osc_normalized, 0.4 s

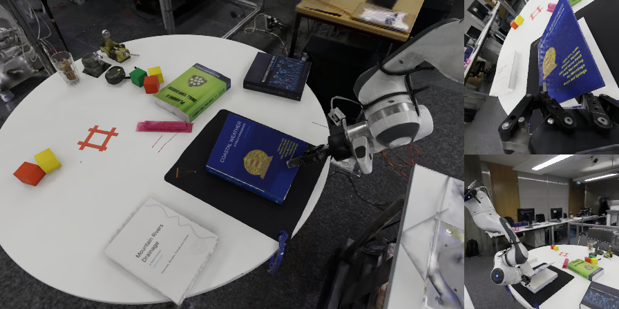R 501 -60 96, 74 41 -53, 0 -79 -61, 51. Camera 426 440 765, 29 -52 -80, -87 -49 0

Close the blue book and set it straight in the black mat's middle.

[-0.131, -0.116, -0.064, 0.000, 0.000, 0.000, -0.16]
